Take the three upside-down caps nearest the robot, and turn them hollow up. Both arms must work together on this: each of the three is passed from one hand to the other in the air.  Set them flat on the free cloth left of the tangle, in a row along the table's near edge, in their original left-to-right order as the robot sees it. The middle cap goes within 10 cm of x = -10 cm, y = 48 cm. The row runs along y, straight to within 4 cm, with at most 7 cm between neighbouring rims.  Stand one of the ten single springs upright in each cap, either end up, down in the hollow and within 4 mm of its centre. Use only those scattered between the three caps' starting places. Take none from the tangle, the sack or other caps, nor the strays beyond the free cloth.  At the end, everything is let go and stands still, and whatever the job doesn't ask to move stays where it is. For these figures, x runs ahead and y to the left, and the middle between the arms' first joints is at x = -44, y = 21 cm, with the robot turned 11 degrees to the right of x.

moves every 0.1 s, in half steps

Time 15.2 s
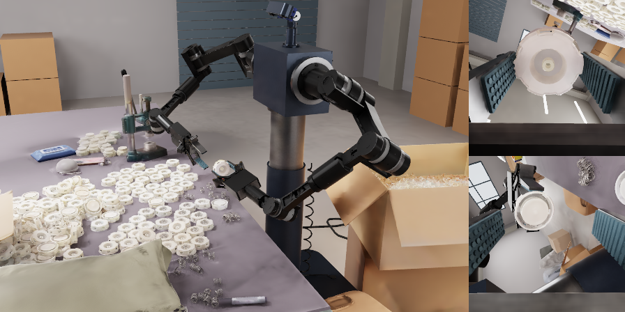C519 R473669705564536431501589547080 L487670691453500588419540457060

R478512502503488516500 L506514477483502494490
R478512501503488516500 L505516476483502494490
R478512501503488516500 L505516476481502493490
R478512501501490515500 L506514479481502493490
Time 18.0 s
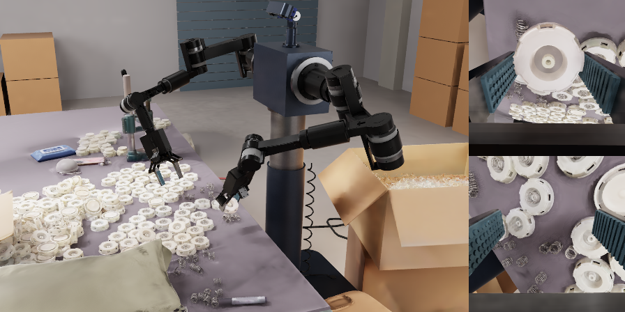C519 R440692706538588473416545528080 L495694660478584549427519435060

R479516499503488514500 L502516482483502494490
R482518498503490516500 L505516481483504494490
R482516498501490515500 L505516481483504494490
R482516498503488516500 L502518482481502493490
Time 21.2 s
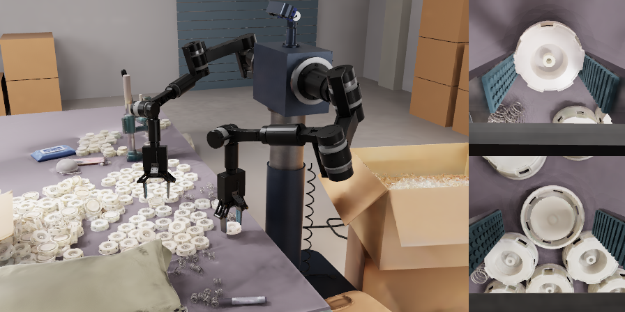C519 R424709704501599487400501499080 L498710647500600501425501434059

hold
hold
hold
hold
R494508500 L501502498
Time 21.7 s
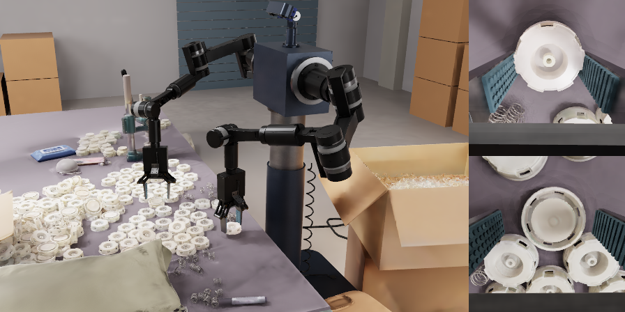C519 R424710704501599487400501499080 L498711647500600500425500434059

R486518497 L501504498
R492518497 L500506500
R501514498 L500508500
R500510500499498502468 L500502500500500500522
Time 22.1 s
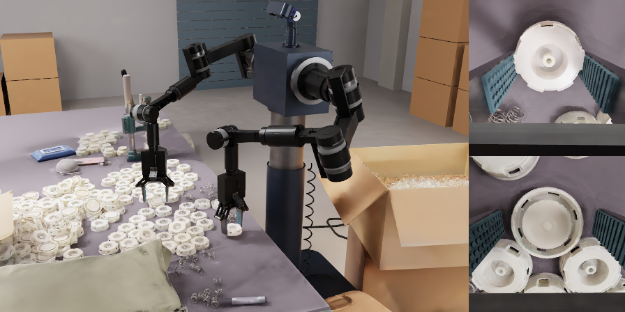C519 R423713704500599487400500499076 L498712646501600500425500434060

R500506500499498502468 L500498500500500500522
R500504500500500500476 L500496500500500500519
R500498500500500500489 L500494500500500500506
R502482501500500500489 L501486498500500500506
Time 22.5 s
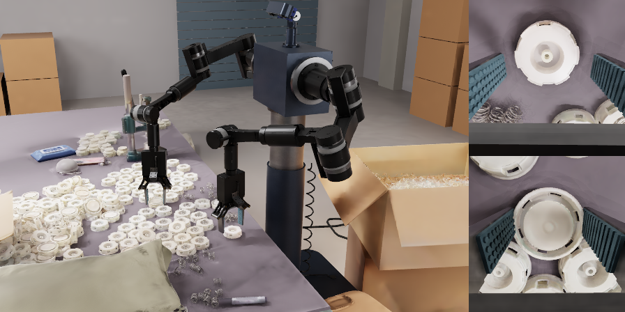C519 R423713704500599486400500498060 L498711646500600500425500434079

R499474502500500500489 L501480498500500500505
R497472501 L500478500500500500505
R498476499 L500482500
R503476497498506493490 L497482501509500505500
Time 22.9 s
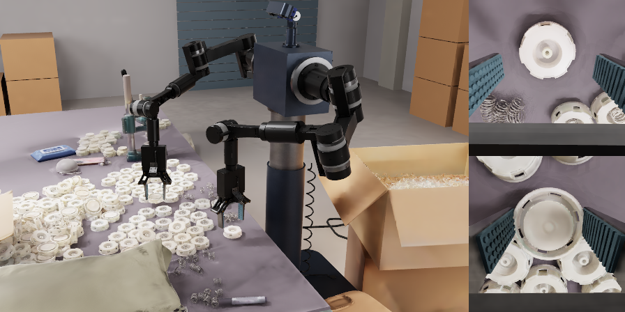C519 R423707704501599486400501499060 L498706646500600501425501434082

R508474496496512488490 L497480503516498508500
R508476495496514488490 L496480499517496506500
R511478493496514488490 L496482500517498506500
R514476492496514488490 L492482504518498509500
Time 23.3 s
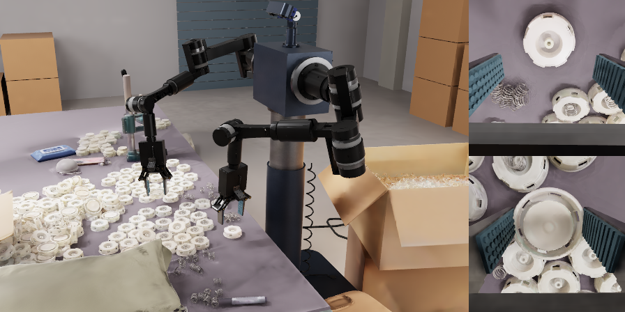C519 R425702703509598483401510509060 L497702647494599514425505434082

R514478492496512488490 L493482502519496507500
R514480490497512486490 L493482502519496507500
R517480489497514486490 L492482504518498509500
R517480489496514488490 L492484504517498506500
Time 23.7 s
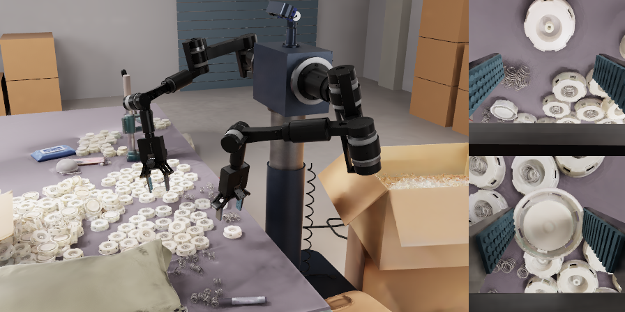C519 R429698701516596479404521519060 L495698649488595528426510434082

R517480489496512488490 L492484505517498506500
R517482489495514485490 L489482507519498507500
R517482489496514488490 L490484505519496507500
R517482489496512488490 L490484505519496507500
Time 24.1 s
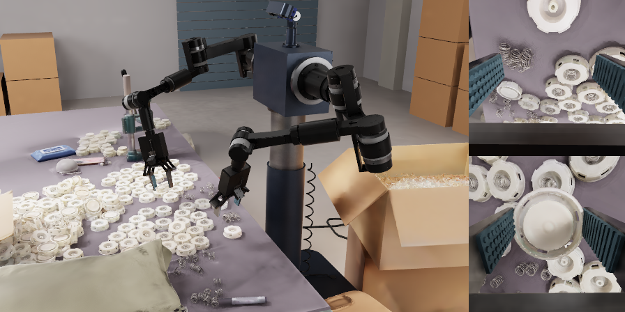C519 R433694698523594474409530527060 L493694651483590541425515435082

R517482489496512488490 L490484505519498507500
R517482489497514486490 L492484505517498506500
R516484491497514486490 L492484505517496506500
R519484490496514488490 L489484507519496507500
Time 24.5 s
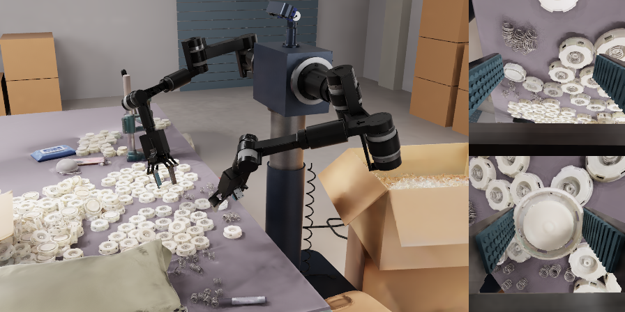C519 R437690695530590468416540536060 L491690653477582553425520437082

R517484489496512488490 L489486507519498507500
R517482489494512487490 L489484507519498507500
R519482488494514487490 L489484507519496507500
R514486490496514488490 L489484507519496507500
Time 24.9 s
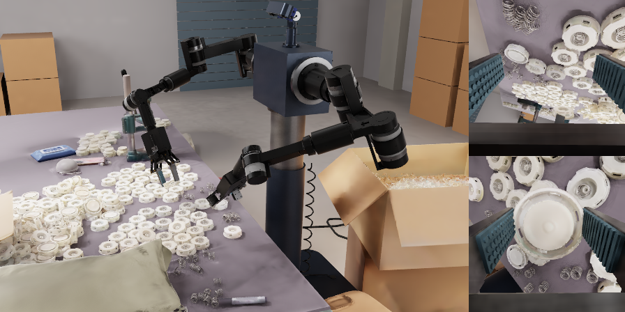C519 R441686693534586462424549542060 L488686654472572563425524439082

R517484489497512486490 L491486507517498506500
R517484489497514486490 L491486507519498507500
R517484487496514488490 L489484507519498507500
R517484489496512488490 L489484507517498506500
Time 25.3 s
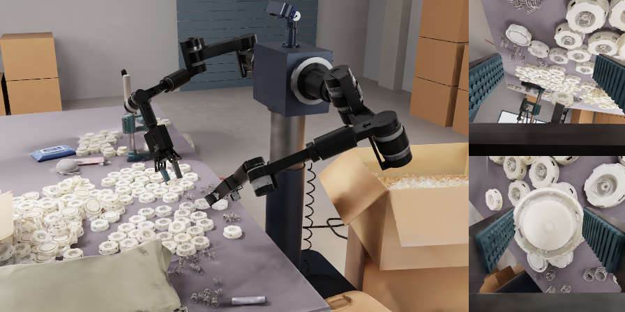C519 R445683690538581455434558548060 L486683656467561572424528441082

R519484490496512488490 L490484509519498507500
R517484487496514488490 L490486509519496507500
R517484489497514486490 L488486508519498507500
R517484489495512485490 L488484508519498507500
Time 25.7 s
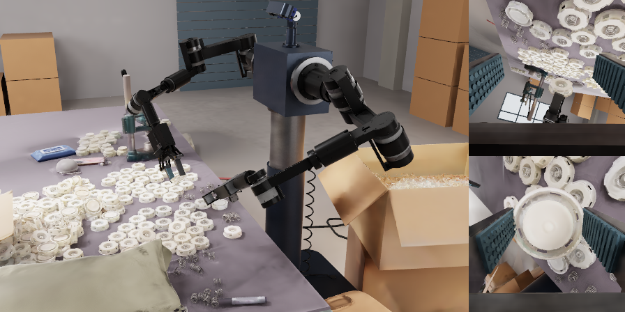C519 R449679687542575449445566552060 L483679657462549579423531444082

R517484489494512487490 L489484507519498505500
R517484487496514488490 L490486509519498505500
R517484487496514488490 L490484509519498507500
R517484489496512488490 L490486509517498506500
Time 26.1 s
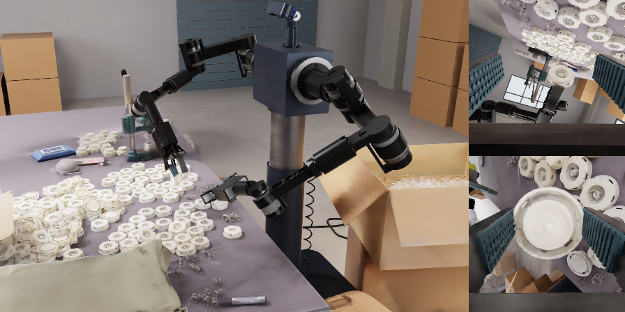C519 R453676684543569442457572555060 L480676659459535584422534448083

R517484489496514488490 L490486509517498506500
R517484487497514486490 L490484509519498507500
R515486488497512486490 L490484509519498507500
R517484487496512488490 L490484509519498507500
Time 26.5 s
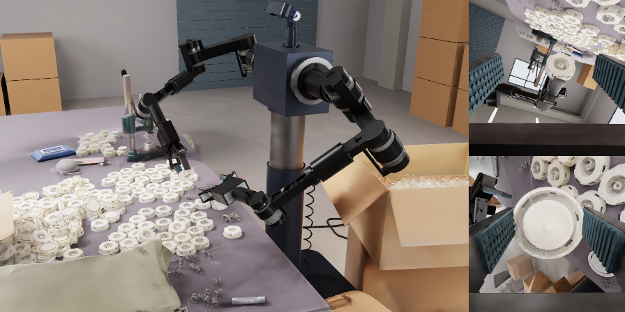C519 R456672681543563436471577556060 L478672661456521587421537451083

R517482487496514488490 L488484508519498507500
R517482489496514488490 L488484508519498507500
R515484488496514488490 L490484511519500507500
R517484487494514487490 L491484512519500507500
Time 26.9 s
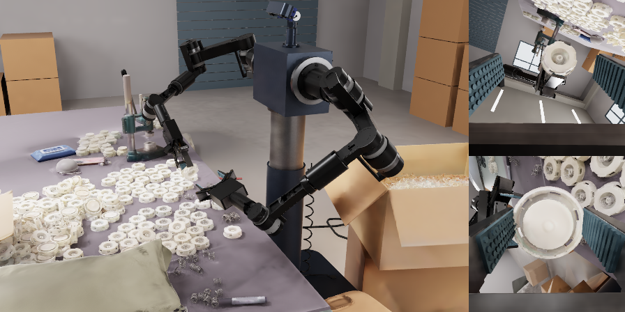C519 R460669678542557429484581556060 L476669663455506589419539456083

R517484489494512487490 L491484512518498509500
R515484488497512486490 L490484509519498507500
R514482486497514486490 L490484509519498507500
R516482487496514488490 L492484510518498509500
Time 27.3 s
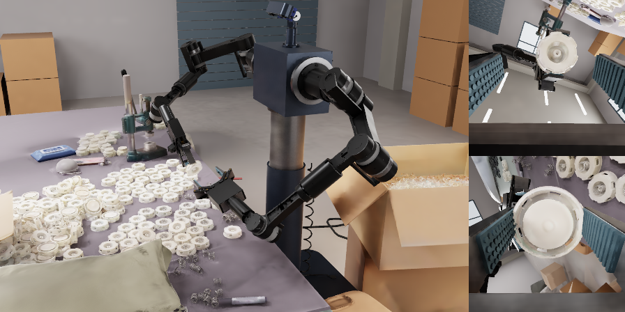C519 R464665675540550423498584554060 L474665664453491588417540460083

R513484488496512488490 L492484510519500507500
R513482488496512488490 L491482512519500507500
R513482488497514486490 L491484512517498506500
R511480487497514486490 L494484511519498507500
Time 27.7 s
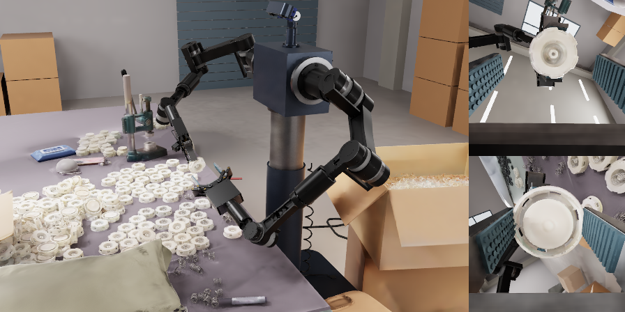C519 R467661672536544418512585551060 L472661666453476585415540465083

R509480486496514488490 L494482511518498509500
R509480486496512488490 L494482511518500509500
R505490493498506493490 L497490508511500504500
L499498504
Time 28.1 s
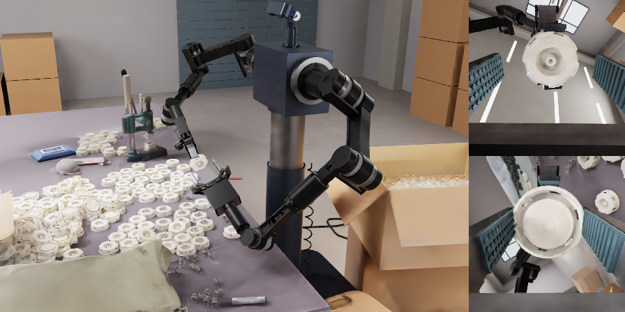C519 R468658670534540415521585548060 L471659668454466582414540469083

hold
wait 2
L493496508
L483490513
L483490513
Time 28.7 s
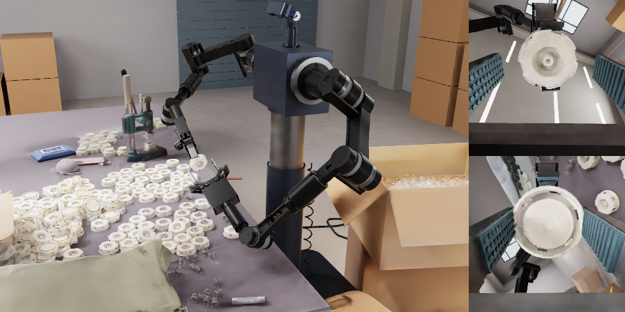C519 R468658670534540415521585548060 L469658669454466582414540468083

L486490516500500500496
L488490521
L492494516500500500466
L495498507500500500469
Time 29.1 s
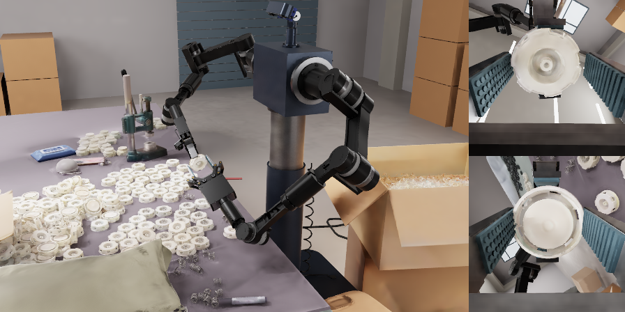C519 R468658670533540415521585548060 L467656672454466582414540468064

L499498502500500500480
L500498500500500500490
R500498500500500500523 L500500500500500500490
R499498502500500500523 L501500498500500500490
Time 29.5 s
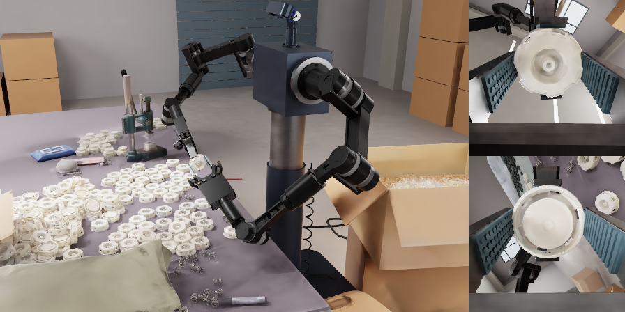C519 R468658670533540415522585548062 L466656672454466582414540468059

R499500504500500500519
R499500502498500499506 L501502498
R498500510 L508508490
R498500518 L513512481
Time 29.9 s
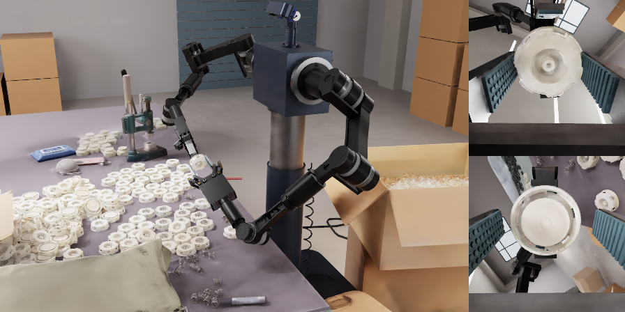C519 R468658671534539414522585548080 L467656672454466582414540469059

R496500522 L514512480
R501506522506504500500 L514514480491500497490
R501512520511510500500 L513516481483502494490
R502512518513508500500 L514516480482502491490
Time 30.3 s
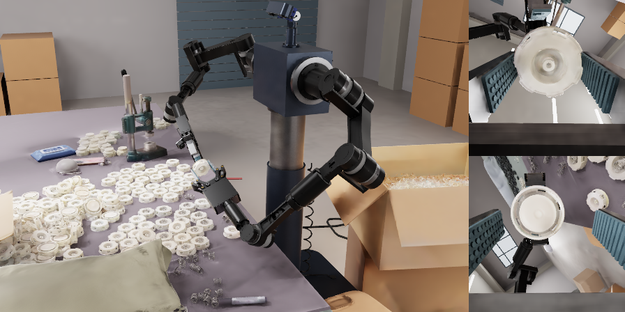C519 R468659676531544415525582551080 L470660667454473584415540466059

R502514518513508500500 L516516480482502491490
R505516517513508500500 L517516478481502493490
R505516515511508500500 L514516480481500493490
R506516513511508500500 L513518481481500493490
